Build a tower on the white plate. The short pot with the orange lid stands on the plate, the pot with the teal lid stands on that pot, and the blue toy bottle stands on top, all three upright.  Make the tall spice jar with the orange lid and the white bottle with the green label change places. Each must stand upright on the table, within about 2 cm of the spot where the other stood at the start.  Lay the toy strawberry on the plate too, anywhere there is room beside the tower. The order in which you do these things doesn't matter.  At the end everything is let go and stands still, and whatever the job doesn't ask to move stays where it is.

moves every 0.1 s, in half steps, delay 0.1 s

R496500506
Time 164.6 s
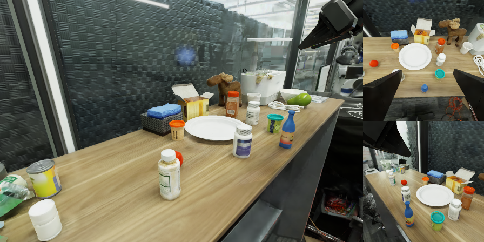C521 R572497377449565556574500568087

R488500524500502500500
R475504548500504498500
R463510569498506498500
R454520589498508498500
R450532605496508498500
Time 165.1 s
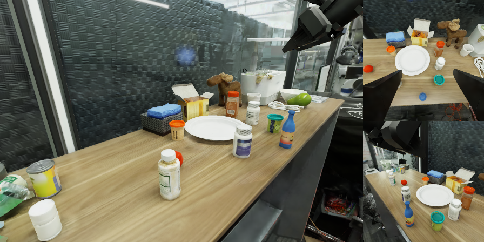C521 R566500387451566557575499566086

R448544617496508498500
R450560623496510498500
R454572623498510498500
R462582619498510498500
R470586609496508498500
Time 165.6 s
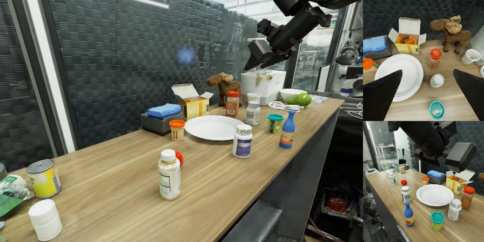C521 R554515417458570558580499559086

R478584598496508498500
R486574580498506498500
R491560558
R495536534500502500500
R500512514
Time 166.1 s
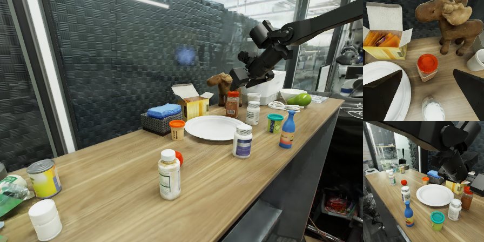C521 R551535437462572558584499555086

R500498504
hold
R502496502
hold
hold
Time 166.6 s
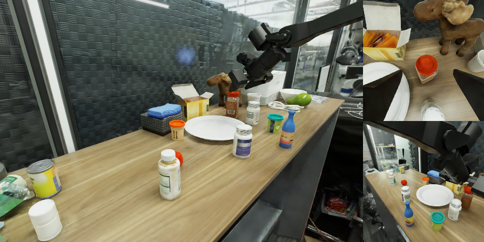C521 R551535438462572559584499554086

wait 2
R496504504500500500483
R492508508500500500483
R494510510500500500494
R496508508500500500507
R494508508
R496506508
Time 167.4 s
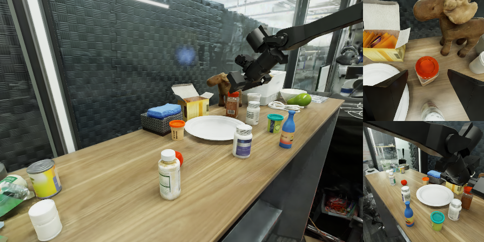C521 R550537439462572558584499554067

R496506508
R496506506
R498506506
R496506504
R496506506
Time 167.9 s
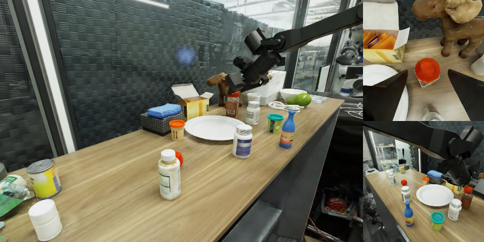C521 R549539441462572558584499554068

R496506508
R494506506
R496504506
R496504506
R498504506
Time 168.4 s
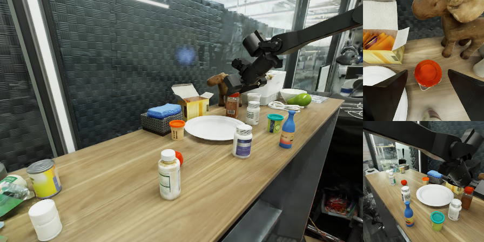C521 R548540442462572559584499555068

R498506502
R498504502
hold
hold
hold
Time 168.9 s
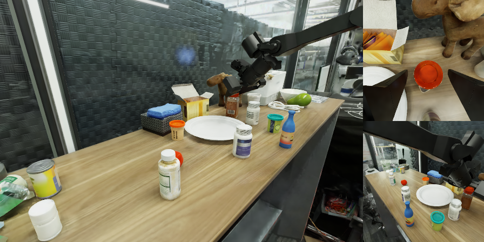C521 R547541443462572558584499555068

hold
R498500502500500500494
R496502504500500500494
R500502502500500500489
R498500500500500500489
R498500500500500500489
R500500500500500500489
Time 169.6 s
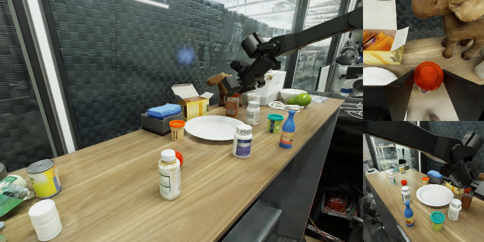C521 R547542443462572559584500554048

R500502500500500500489
R500500500500500500489
R502490498500500498494
R498476498500500500494
R498480500500500500494
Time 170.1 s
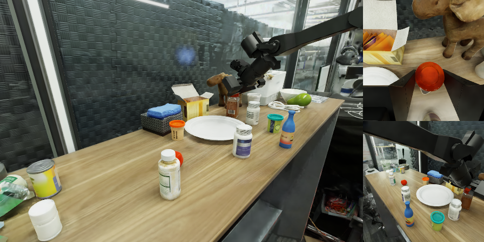C521 R547540443463573558584500555040

R496474500500500502505
R496474496
R498480498
R492480496
R488476494
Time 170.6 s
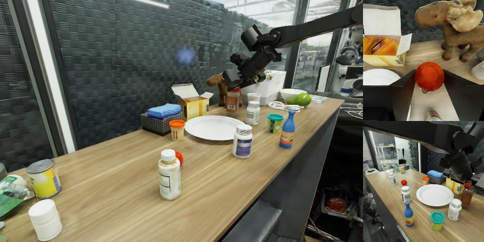C521 R546536442462573558584500555040

R492480494
R490480494
R486480492
R490482494
R496492498
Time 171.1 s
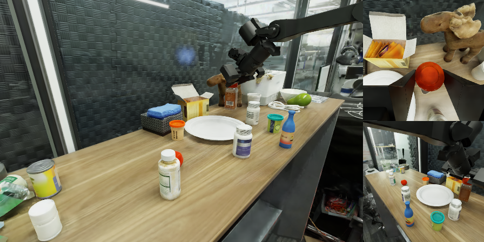C521 R543531440462572558584500555040

hold
hold
hold
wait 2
R490494492
R469496465500492500500
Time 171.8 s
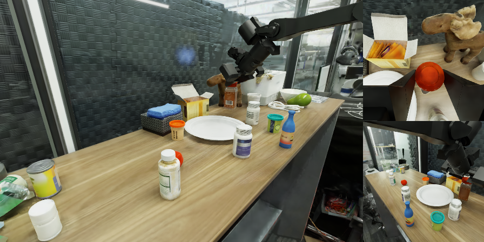C521 R543531440462572558584500555040

R445498431500484500500
R422502392500474500500
R411506362500468500500
R409506334500464500500
R418508314500462500500
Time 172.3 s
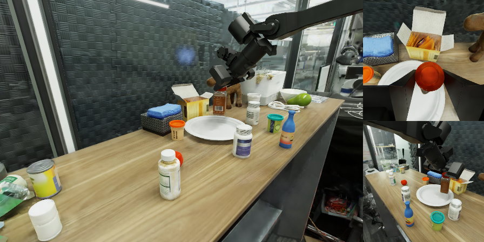C521 R526531416452572550572500569040

R434512301500460498500
R454518295500458498500
R474520299500460500500
R492522316500462500500
R507522338498466500500
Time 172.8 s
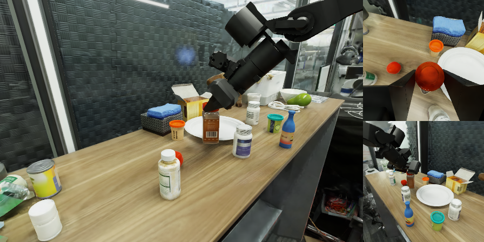C521 R512533366438572531544499590040

R517520368500472498500
R518516404500480498500
R511512444500488500500
R506506480
R502502496
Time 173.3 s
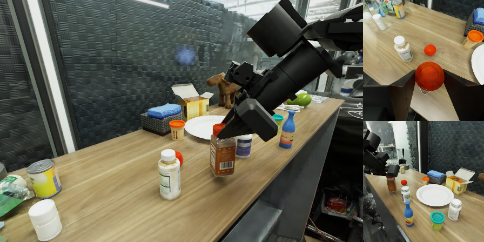C521 R515537340433572518526500597040

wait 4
R500504502
R502510500
R502512498
R500514498
R500512500
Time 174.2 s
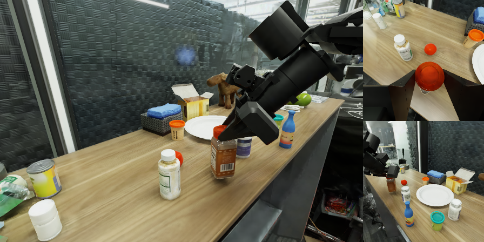C521 R515538340433572518526500597040

R500510500
R500510500
R500512498
R502510500
R502512498
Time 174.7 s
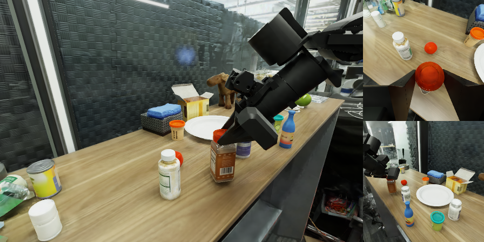C521 R515540340433572518526500597040

R500512500
R498512500
R500510500
R502506498
R502504498
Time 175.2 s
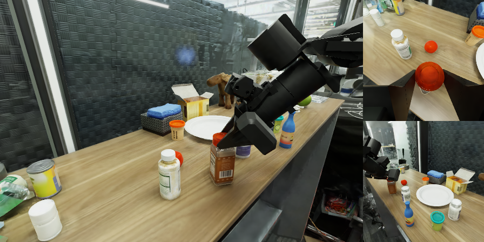C521 R515542340433572518526500597040

R502504498
R502504498
hold
R500500500500500498530
R500496504500500500530
R500496504500500500519
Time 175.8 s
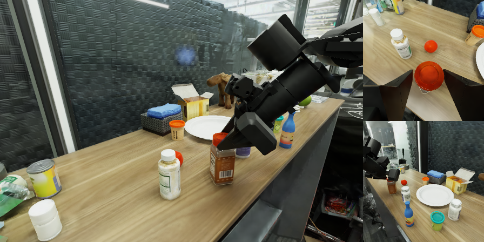C521 R515542340433572518526500597060

hold
R498486498
R500476498
R500472498
R500470500
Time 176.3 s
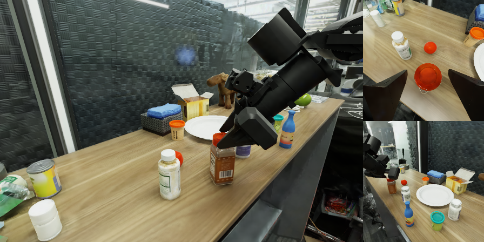C521 R515539341433572518526500597069

R500472500
R500472500
R500470502
R500470500
R500482500
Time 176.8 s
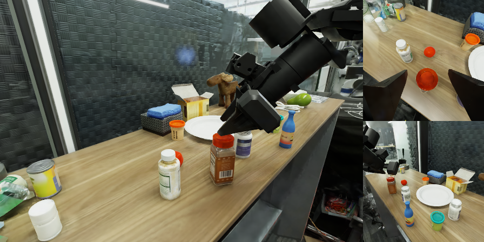C521 R515533341433572518526500597069

R500492500
hold
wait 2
R472502487498496500500
R411516458498488500500
R369536429500480500500
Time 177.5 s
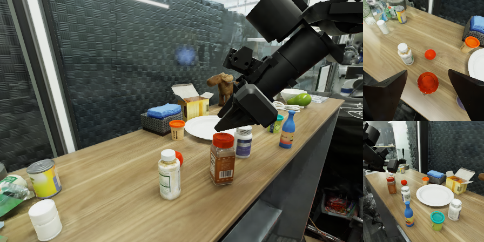C521 R511532339433572517524500597069

R389538432500482500500
R449520467500492500500
R488502494
hold
hold
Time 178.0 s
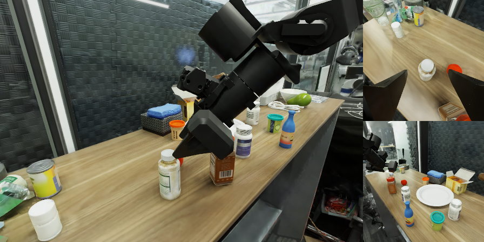C521 R494538329432573510515500599069

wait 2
R496506502500500500494
R492510502500500500494
R490510504
R490510502
R492506502
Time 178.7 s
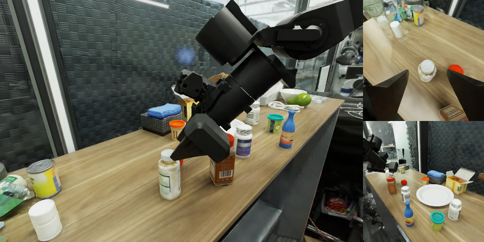C521 R493539329432573510515500599064

R492504502
R494506504
R492506502
R492506502
R494506502
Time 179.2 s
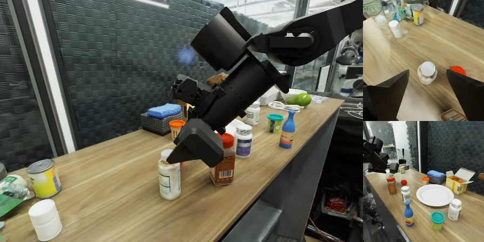C521 R491541329432573510515500599063

R494504502
R492504500
R492504502
R492504502
R494506502
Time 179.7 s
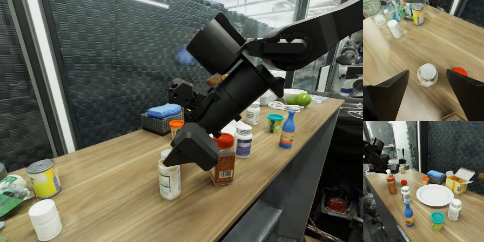C521 R489543330432573510515500599063

R494504502
R496502500
hold
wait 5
R496500500500500500494
R494500502500500500494
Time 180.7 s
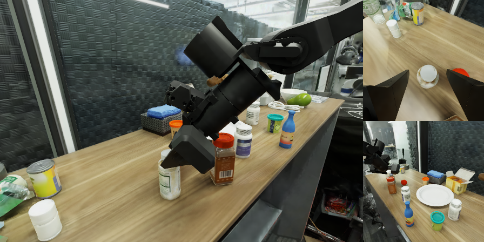C521 R488544330432573510515500599059

R496500500500500500489
R498500500500500500489
R500500500500500500489
R500498500500500500489
R500500502500502500489
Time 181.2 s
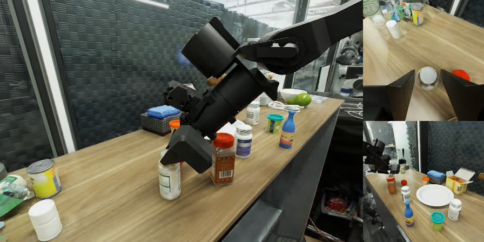C521 R488544330432573510515500599035

R500500502500502500489
R502490500500500500489
R502476500500500500489
R500478502500500500489
R500474502500500502494
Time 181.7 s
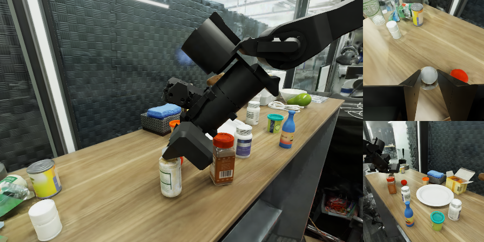C521 R488542330432573510515500599023

R502472502500500500489
R502476504500500500494
R502474506500498502494
R502474506500498502494
R504476506502500500505
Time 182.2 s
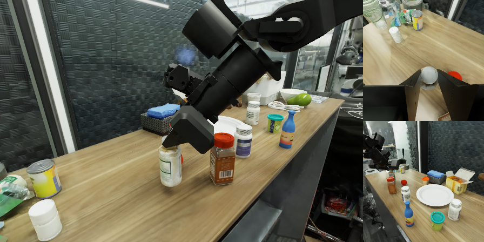C521 R488536331432573510515501599023

R504476506
R506474508
R504476508
R504478510
R506476514
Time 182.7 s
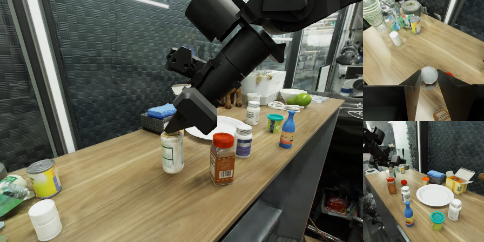C521 R490530333432573510515500599023

R504478512
R506480512
R510480516
R508482514
R502488504
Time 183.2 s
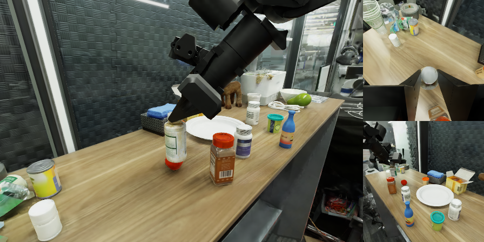C521 R491526336432573510515500599023

R500496502
R500496500
R500496502
hold
hold
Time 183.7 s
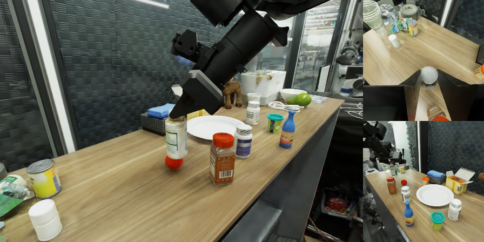C521 R491525337432573510515500599023

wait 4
R502502518500504500500
R509504570500514500500
R521508634500528500500
R544512697500542500500
R571514735500552500500
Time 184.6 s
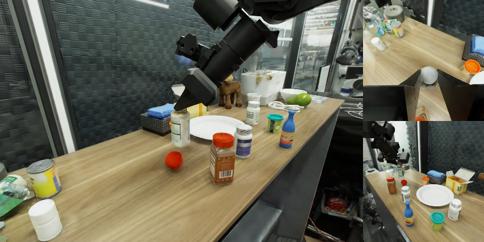C521 R495526355434573519527500596023

R601514756500558502500
R633520759500560500500
R655518743500558500500
R668518713500554500500
R659510671500548502500
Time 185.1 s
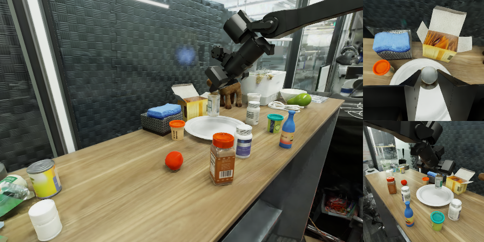C521 R531531422453573550573500568023

R630512621500536500500
R581508570500522500500
R531504527500508500500
hold
R496498498
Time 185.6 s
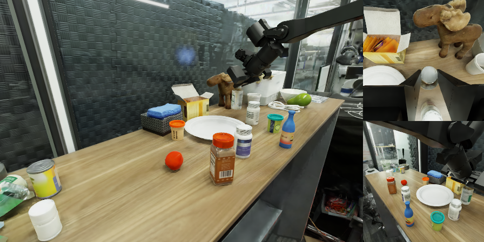C521 R550533439463572558584499554023

hold
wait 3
R496508504
R494514512
R492516510
R494514508
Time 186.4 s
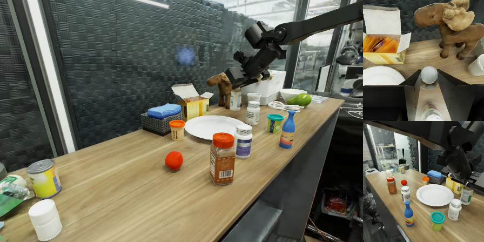C521 R549535440463573558584499554023

R496514506
R494516506
R496514504
R498512504
R496510502
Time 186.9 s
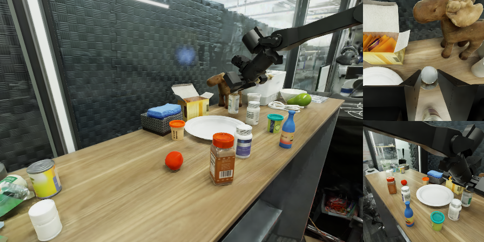C521 R547538442463572558584499554023

R498512502
R498512500
R498512500
R498508500
R500504502
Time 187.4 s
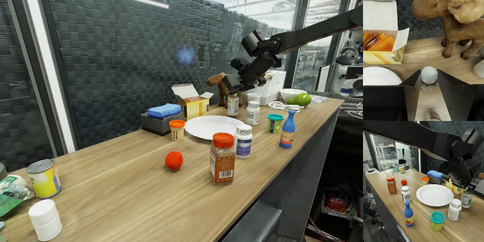C521 R547540442463572558584499554023

R500508502
R498510500
R498510498
R498510498
R500510500
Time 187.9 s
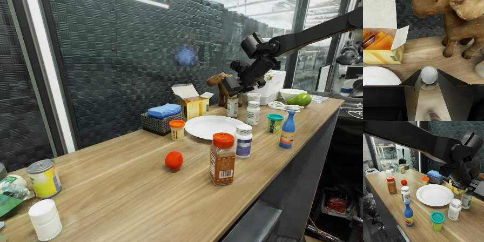C521 R547542443463572558584499554023

R500510500
R500514500
R498508498
R500508498
R502506498
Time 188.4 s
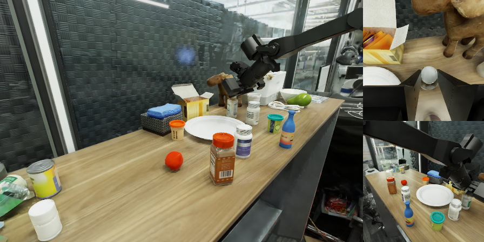C521 R547543443463572559584499554023

R502506498
R502508498
R500506498
R500506500
R502502500
R500504498
R500504498
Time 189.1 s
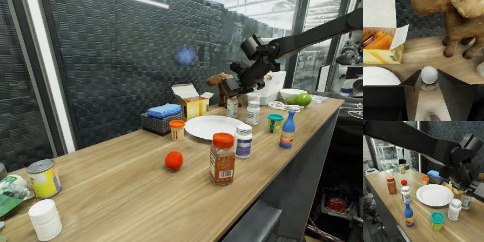C521 R547543443462572559584499554023

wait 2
R502500498500500500540
R502498496500500500540
R502498498500500500535
R498492500502500502513
R502480494
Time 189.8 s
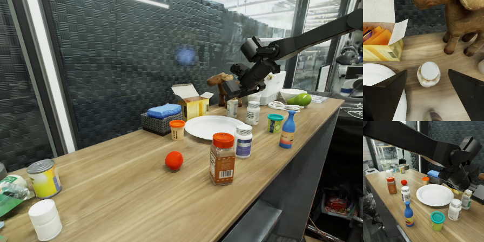C521 R547545442463573558584499554069

R506476488
R512474486
R510476484
R510474484
R508476482
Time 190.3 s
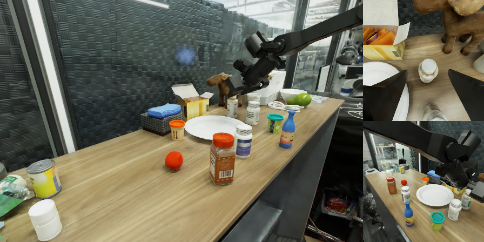C521 R549540438463572558584500554069

R506482490
R502490498
R500496502
R500494502
R500494502
R498496500
R500496500
R502498500
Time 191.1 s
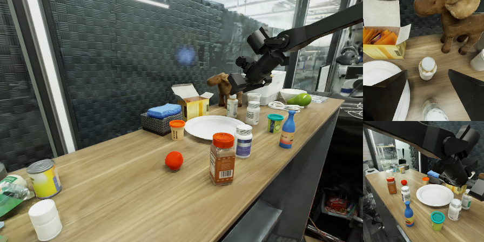C521 R550538437463572558584500554069

hold
hold
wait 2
R488500488498496500500
R457496449498488498500
R416490396498476498500
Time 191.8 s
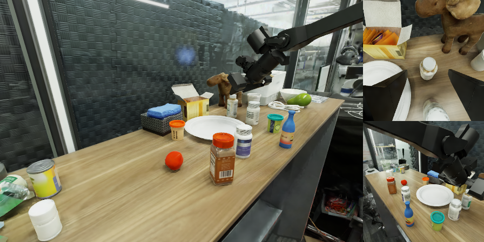C521 R549538435462572557583500556069

R387486342498464498500
R382488304496456498500
R390488274498450498500
R413492258498448496500
R439494259498448496500
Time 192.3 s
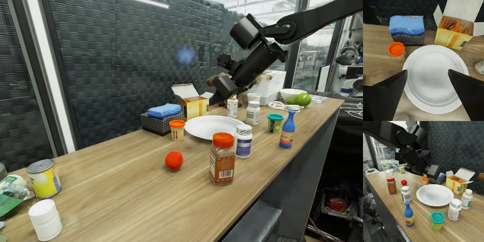C521 R522535390446574539559500581069

R466498277498454496500
R490500312498460498500
R503502356500468498500
R506502414500480498500
R503500466500492500500
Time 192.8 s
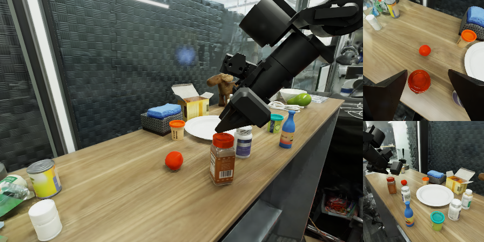C521 R515534341438576517526500597069

R500498494
hold
hold
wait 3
R500504500
R500512502
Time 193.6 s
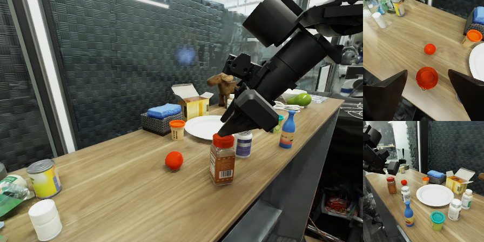C521 R515534341437576517526500597069

R500514500
R500514498
R500510500
R500510500
R502512500
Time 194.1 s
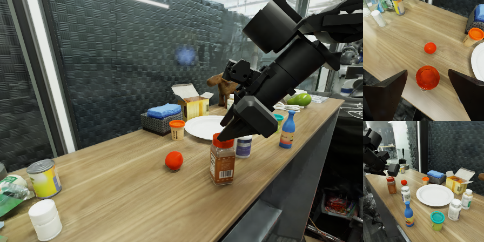C521 R515536341437576517526500597069

R500510500
R498510500
R500510500
R500508500
R502512500
